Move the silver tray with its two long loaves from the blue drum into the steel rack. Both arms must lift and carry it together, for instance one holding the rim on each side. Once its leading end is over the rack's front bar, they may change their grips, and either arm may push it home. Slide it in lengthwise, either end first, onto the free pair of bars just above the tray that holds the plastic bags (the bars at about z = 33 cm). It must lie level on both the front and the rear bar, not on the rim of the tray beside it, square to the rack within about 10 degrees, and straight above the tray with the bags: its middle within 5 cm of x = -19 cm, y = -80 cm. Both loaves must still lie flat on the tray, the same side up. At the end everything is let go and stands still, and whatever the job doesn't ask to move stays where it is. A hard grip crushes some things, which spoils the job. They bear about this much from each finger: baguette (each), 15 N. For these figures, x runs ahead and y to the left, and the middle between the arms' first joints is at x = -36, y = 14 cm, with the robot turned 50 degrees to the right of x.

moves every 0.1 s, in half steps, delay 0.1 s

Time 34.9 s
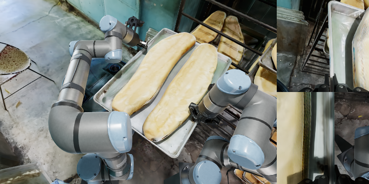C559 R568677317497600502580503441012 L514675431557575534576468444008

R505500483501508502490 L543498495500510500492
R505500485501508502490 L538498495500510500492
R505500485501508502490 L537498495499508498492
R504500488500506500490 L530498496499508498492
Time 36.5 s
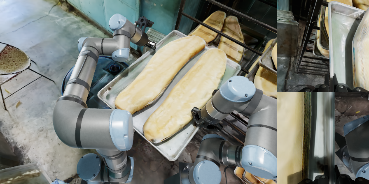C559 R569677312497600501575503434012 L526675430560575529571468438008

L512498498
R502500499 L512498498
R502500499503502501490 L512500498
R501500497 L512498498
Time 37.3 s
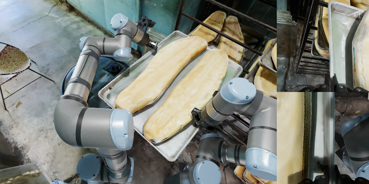C559 R569677311498600502574503433012 L528675429560575528570468436008

L510498499
L508498499
L506498498
L504498499
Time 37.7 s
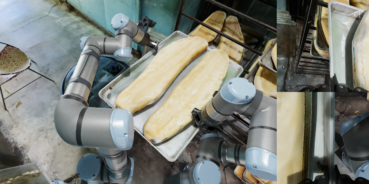C559 R569677311498600502574502432012 L529676429560575528570468436008

L504498499
L504498499
L504498499
L504498499
L504498499
L504498499
L504498499
L504498499
L504498499
R504500505503502501490 L509498501501502497492
R509500507 L515498505
R515502512504502499490 L520498508
R518504515 L523498511502500495492
R524502521 L528496518
R528502526 L530498523
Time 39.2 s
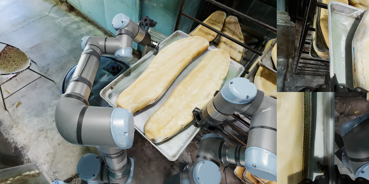C559 R571677312499600502573503432012 L531676430561574528569467435008

R530500532 L533498528
R525500527 L528498526
R526500531505500502490 L531498527
R527498533507500508490 L532498529
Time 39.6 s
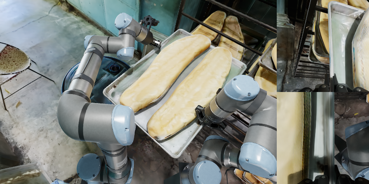C559 R574677315499600503573503432012 L534676434562573528569467435008

R529498534510500511490 L532498531
R523498530510500509490 L528498526
R526498531512500511490 L528498526
R527498533513500512490 L531498527
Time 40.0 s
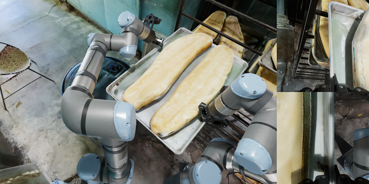C559 R577677318495600506573508432011 L537676437562573528569467435008

R529498534515500514490 L534500530
R523498530513500512490 L528500526
R526498531513500512490 L530500525
R527498533514500514490 L531500527
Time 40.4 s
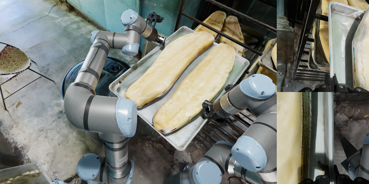C559 R580677322490599511572515433010 L540676441562573528569467436008

R528498537514500516490 L534500530
R523498530513500512490 L528500526
R524498532513500512490 L530500525
R527498533515500512491 L531500527
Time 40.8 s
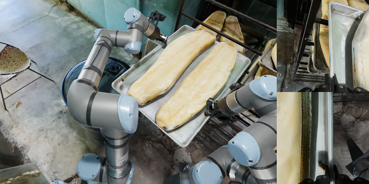C559 R583677326484598516571522434009 L544676444562573528569467436008

R528498537515500514491 L534500530
R524498532513500512492 L530500523
R526498531513500512492 L530500525
R527496533514500514492 L533500527
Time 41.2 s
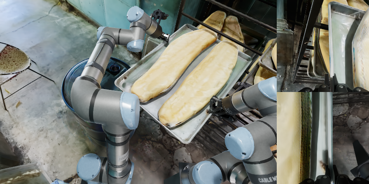C559 R586677329480596520570528435008 L546676447562573529569467436008

R529496534515500514492 L533500528
R523496530513500512492 L530500523
R526496531513500512492 L530502525
R527498533513500512492 L531502527
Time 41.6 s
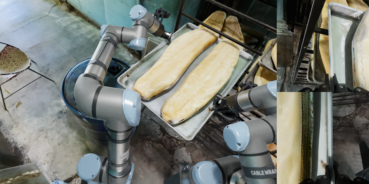C559 R590677333474593525568536436008 L550677451562573529569467435008

R527498535515500514492 L534504530
R523498530513500512492 L530502525
R523498530513500512492 L530504525
R523498530513500512492 L528504524
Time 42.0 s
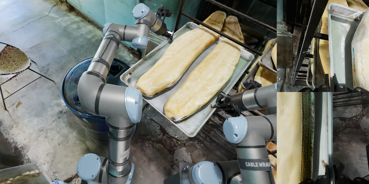C559 R592677336470591529566542438008 L553677454562573529569467435008

R525500529513500512492 L528504524
R525500527513500512492 L527504522
R519500523512500509492 L523502517
R518498521510500509492 L523502517
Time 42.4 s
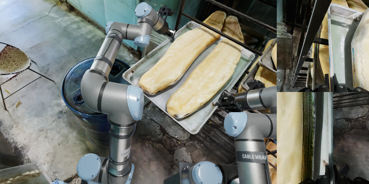C559 R595678339466588533564548440008 L556678457562573529569467435008

R516498520509500507491 L521502516
R516496520509500507491 L521502516
R513496519509500507491 L520502514
R513496519509500507491 L517502513
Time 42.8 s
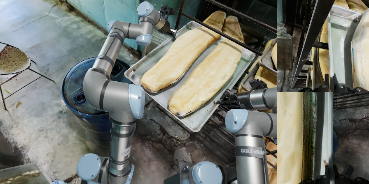C559 R597678341463586536562552441009 L558678459562573529569467435008

R512498517508500506491 L517502513
R512498515508500506490 L517502511
R509498514506500506490 L516502509
R508498510506500504490 L513502506
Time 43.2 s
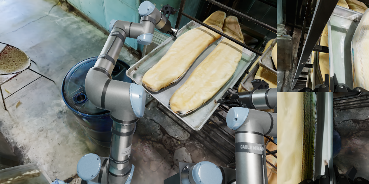C559 R599678343460583538561555443010 L560678461562573529569467435008

R505498509 L510502505498502501492
R505498509 L510502505
R505498509 L510504505
R505498509 L510504505
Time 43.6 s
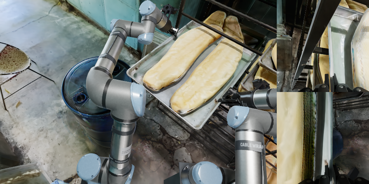C559 R600678344460583539560556443010 L561679462562573528569467435008

R505498509 L510504503
R505498507 L510504503
R505498507 L510502503
R505496507 L510502503
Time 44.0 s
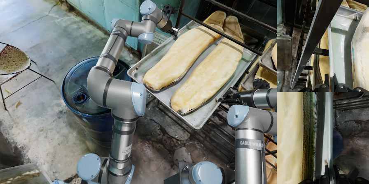C559 R600679345459583539560556443010 L561679463562573528569467435008

R505496507 L510502503
R505496507 L510504503
R505498507 L510506503
R505498507 L510506503
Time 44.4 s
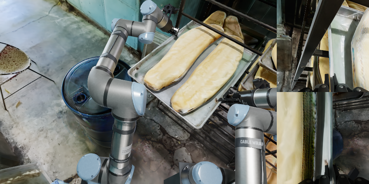C559 R601679346459583539560556443010 L562679464562573528568467435008

R505500507 L508508504
R504500505 L507508502
R502498506 L506508500
R501498504 L504508501
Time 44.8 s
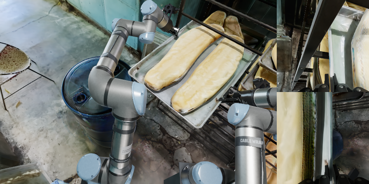C559 R602679346459583539560556443010 L562679464562573528568467435008

L504508499
L504508499
L504508499
R499496503 L504508499
R499496503 L504508499
R498496501 L503508497
R498496501 L503508497
R498496501 L503508497
R498496501 L503508497
R498496501 L503506497
L503506497
L503506497499500503520
L503506497499500503520
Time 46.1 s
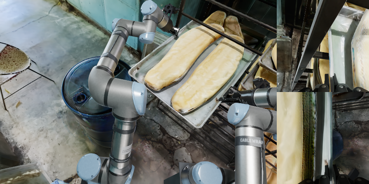C559 R602679346459582540560557444010 L563679464562573528568467435008

L501504496499500503520
L501502496498500501520
L494490496498500501512
L490478495
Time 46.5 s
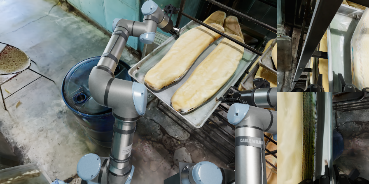C559 R602679347459582540560557444010 L563680464562574528569467435028

L485466495
L483458493
L481456494
L485464495
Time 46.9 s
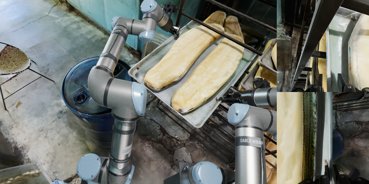C559 R602679347459582540560557444010 L562676463562574527568467435028

L483462495
L483462493
L481458494
L480456492
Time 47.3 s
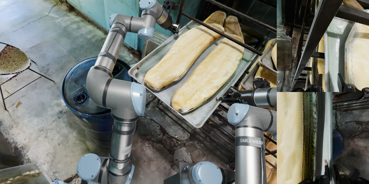C559 R602679347459582540560557444010 L560672462562574527568467435028

L480454492
L483458493
L485468495
L490480497
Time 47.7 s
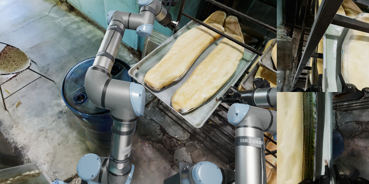C559 R602679347459582540560557444010 L558666461562574527568467435028

L493488498
L496494499
L496496501
hold
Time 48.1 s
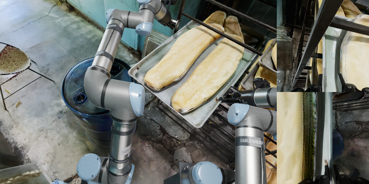C559 R602679347459582540560557444010 L557665461562574527568467435028

hold
L495496493498498501500
L486486473493492498500
L472470440483484495500
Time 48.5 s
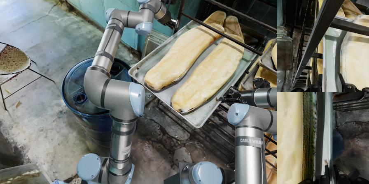C559 R602679347459582540560557444010 L557664461562574527569467435028

L454454400472472493500
L436440355461462491500
L422432311451450488500
L409434269442442487500
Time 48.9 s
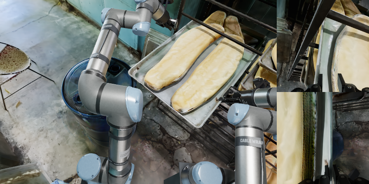C559 R602679347459582540560557444010 L551658448561575526575457449028

L429452311454452489500
L424462285447448487500
L421478261442442487500
L437488306454454489500
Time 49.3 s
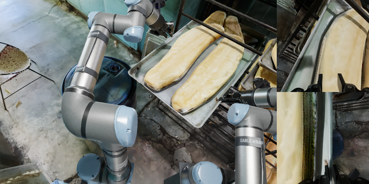C559 R602679346459582540560557444010 L541651422559577522580445477028

L435502275447446489500
L434520254443442488500
L448522300454452491500
L445540280450448490500
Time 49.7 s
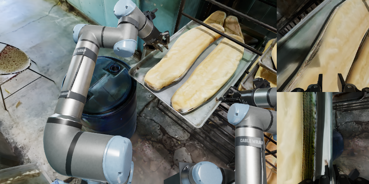C559 R602679347459582540560557444010 L533651395558579518579439509028

L449558272448444491500
L449576261444442492500
L461566312457454494500
L467574323457456494500
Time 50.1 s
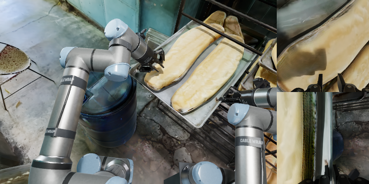C559 R602679347459582540560557444010 L527657368558580515572442538028

L472574342462460494500
L476572360466464495500
L482560390473470497500
L489544427482480498500
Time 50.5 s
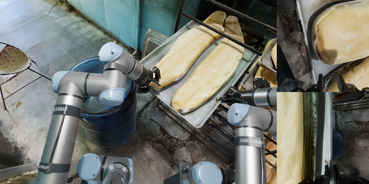C559 R602679347459582540560557444010 L523665350557581512563447557028

L493528458489488498500
L496516478494494500500
L499510490
L501506496
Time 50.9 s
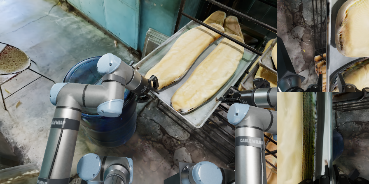C559 R602679347459582540560557444010 L522668345557581511559449563028

L499506498
L499504498
hold
hold
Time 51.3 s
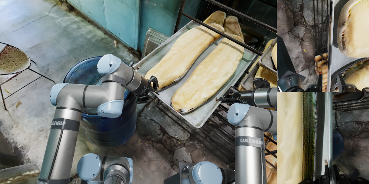C559 R602679347459582540560557444010 L522668344557581511559450563028

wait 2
L504502501
L507506502
L512510504
L517516505
L519522506
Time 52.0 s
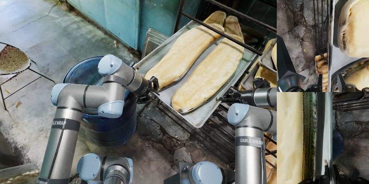C559 R602679347459582540560557444010 L523669344557582511560450563028

L521524505
L519524506
L518524504
L517522505
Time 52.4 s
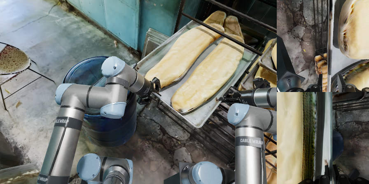C559 R602679347459582540560557444010 L525672345557582511560450563028

L514520504
L514518504
L512518504
L511514502
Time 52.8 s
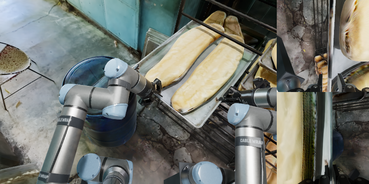C559 R602679347459582540560557444010 L527674345557582511560450563028

L510514503
L510512503
L508512504
L508510504
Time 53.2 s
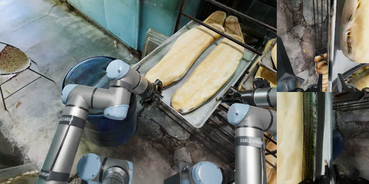C559 R602679347459582540560557444010 L529676345557582511560450563028

L508510504
L507508502
L505508502
L505508502
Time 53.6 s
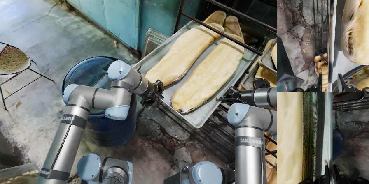C559 R602679347459582540560557444010 L529677346557582511560450563028

L505508502
L505506502
L505506502
L505506502
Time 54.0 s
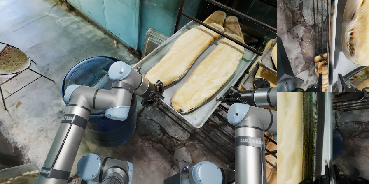C559 R602679347459582540560557444010 L530678346557582511560450563028

L505506502
L505506502
L505508502
L505506502
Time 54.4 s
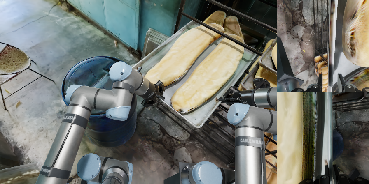C559 R602679347459582540560557444010 L531679346557582511560450563028

L503506501
L503504501
hold
hold
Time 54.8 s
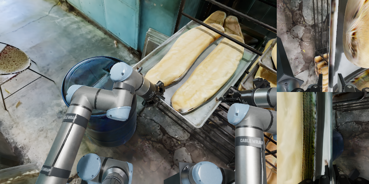C559 R602679347459582540560557444010 L531680346557582511560450563028

hold
L501500502500500500472
L501500502500500500472
L501500502500500500472
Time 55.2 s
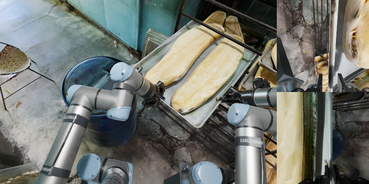C559 R602679347459582540560557444010 L531680346557582511560450563028

L500500500
L500500500500500500483
L502498499499500498490
L502498499499500498490
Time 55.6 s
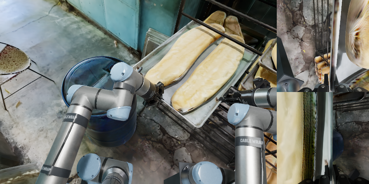C559 R602679347459582540560557444010 L531680346557582511560450563010

L502498499499500498490
R500500500498500501520
R502498499498500501520 L503498501
R501498497498500501520 L504498501
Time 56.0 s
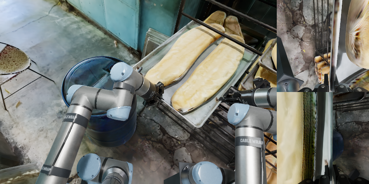C559 R602679347459582540560557444010 L531680346557582511559450563010

R501496497498500501520 L504498501
R508490493500500500512 L504500505
R511484488 L506500506
R515476484 L512502515
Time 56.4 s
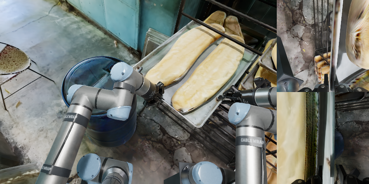C559 R602678346459582540560557444030 L531680346557581510559450563010

R516470479 L518502521
R514472480 L518502521
R512474481 L522502526504500499490
R511478483 L523504530
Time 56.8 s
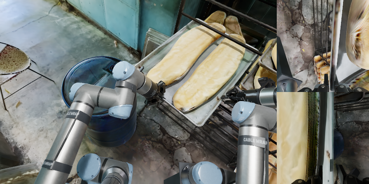C559 R604674344459582540560557444029 L534681349557581510559450564010

R509480484 L527504533505500496490
R509480484 L530504536505500496490
R506486487 L523502530505500496490
R506488487 L525502529505500496490
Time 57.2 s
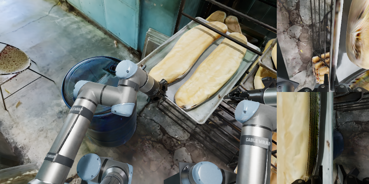C559 R605671342459582540560558444029 L537682352558580511559449563010

R505490490 L528500530507500495490
R505490490 L529500534507500495490
R505490490 L532500535508500493490
R505490490 L532500537508502493490
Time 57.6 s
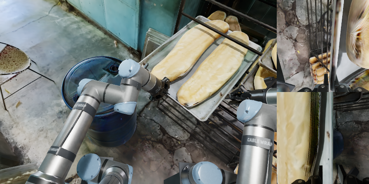C559 R605670341459582540560558444029 L540682356560579513558446562011

R505490490 L534498537508502493490
R505492490 L534500537508500493490
R503492490 L530500532507500495490
R503494490 L531498534506500494490
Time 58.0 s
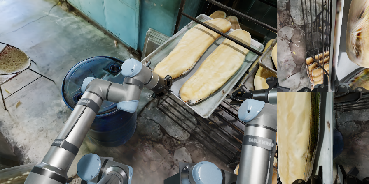C559 R605668340459582540560558444029 L544683360562577515556443560012

R503492490 L531498534506500494490
R503492490 L532498535508500493490
R503492490 L532498537508500493490
R502492489 L532498537508500493490
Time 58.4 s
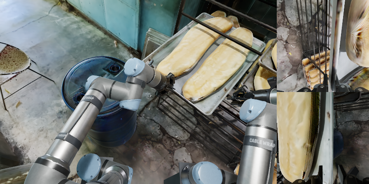C559 R606667339459582540560558444029 L547683364564575517555440559012

R504492488 L532498537508500493490
R504490488 L534498537508500493490
R503492490 L528498532507500495490
R503492490 L529498534507500495490
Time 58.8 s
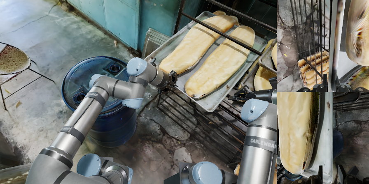C559 R606665338459582540560558444029 L552683368566573519553437557013

R503492490 L529498534507500495490
R502492489 L532498535509500495490
R502492489 L532498537508500493490
R502492489 L532498537508500493490
